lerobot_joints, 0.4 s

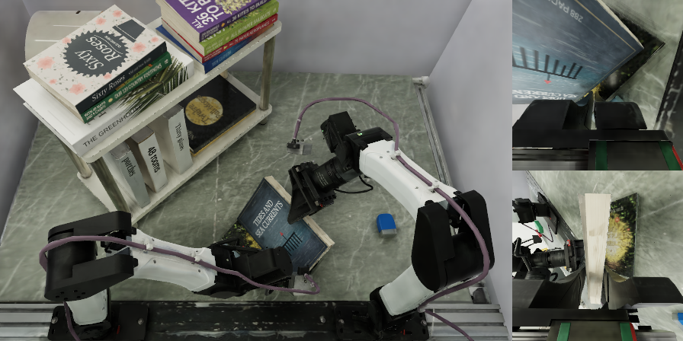R joints 20 90 64 -57 -42 -11, 206 -116 129, -13 67 -73, 48 -60 -64, 32. L joints -79 100 48 -2 -24 33, 149 -45 31, 49 -47 -74, -80 8 -59, 0. Camera -180 6 957, 52 -4 -86, -1 -100 4
{"right_j1.pos": 19.6, "right_j2.pos": 89.9, "right_j3.pos": 63.6, "right_j4.pos": -56.6, "right_j5.pos": -42.3, "right_j6.pos": -10.6, "right_grip.pos": 37, "left_j1.pos": -79.3, "left_j2.pos": 99.8, "left_j3.pos": 47.8, "left_j4.pos": -1.6, "left_j5.pos": -23.7, "left_j6.pos": 32.9, "left_grip.pos": 0}

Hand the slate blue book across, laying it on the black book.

{"right_j1.pos": 20.3, "right_j2.pos": 88.2, "right_j3.pos": 61.7, "right_j4.pos": -53.4, "right_j5.pos": -41.4, "right_j6.pos": -9.7, "right_grip.pos": 7, "left_j1.pos": -79.3, "left_j2.pos": 99.8, "left_j3.pos": 47.8, "left_j4.pos": -1.8, "left_j5.pos": -23.7, "left_j6.pos": 32.9, "left_grip.pos": 0}
